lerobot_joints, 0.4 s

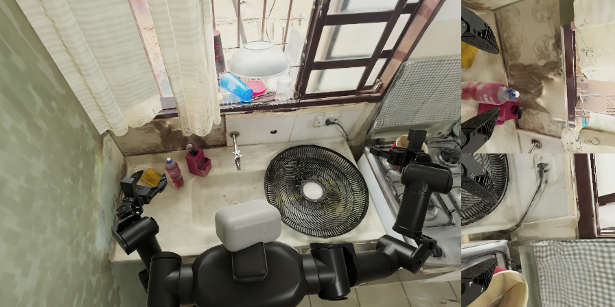R joints -19 -60 -30 -90 -31 74 33, 516 -660 254, 80 -5 -60, -10 -99 -5, 92. L joints -4 8 30 -147 -14 73 -57, 482 350 241, 93 -23 -28, -24 -97 1, 92. Camera -116 37 1213, 56 -2 -83, -7 -100 -2
{"right_j1.pos": -19.0, "right_j2.pos": -59.8, "right_j3.pos": -30.2, "right_j4.pos": -89.9, "right_j5.pos": -31.1, "right_j6.pos": 74.1, "right_j7.pos": 32.8, "right_grip.pos": 100, "left_j1.pos": -4.4, "left_j2.pos": 7.8, "left_j3.pos": 29.8, "left_j4.pos": -146.5, "left_j5.pos": -14.2, "left_j6.pos": 72.6, "left_j7.pos": -57.3, "left_grip.pos": 100}

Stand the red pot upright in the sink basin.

{"right_j1.pos": -27.7, "right_j2.pos": -66.8, "right_j3.pos": -21.9, "right_j4.pos": -77.8, "right_j5.pos": -37.5, "right_j6.pos": 74.3, "right_j7.pos": 20.9, "right_grip.pos": 100, "left_j1.pos": -4.4, "left_j2.pos": 7.8, "left_j3.pos": 29.8, "left_j4.pos": -146.5, "left_j5.pos": -14.2, "left_j6.pos": 72.6, "left_j7.pos": -57.3, "left_grip.pos": 100}
